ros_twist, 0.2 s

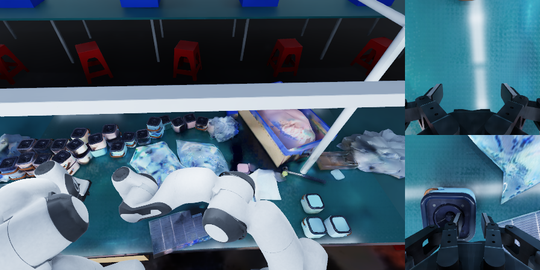R 354 301 87, 0 0 -100, -5 -100 0, 30. L 361 560 140, 0 -1 -100, -100 7 0, 85. Camera -61 11 1114, 65 -4 -76, -5 -100 1

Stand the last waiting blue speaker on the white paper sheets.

right_twist: {linear: {x: -0.003, y: 0.000, z: 0.000}, angular: {x: 0.00, y: 0.00, z: 0.00}}
right_gripper: {position: 0.030}
left_twist: {linear: {x: 0.000, y: 0.000, z: 0.000}, angular: {x: 0.00, y: 0.00, z: 0.00}}
left_gripper: {position: 0.085}
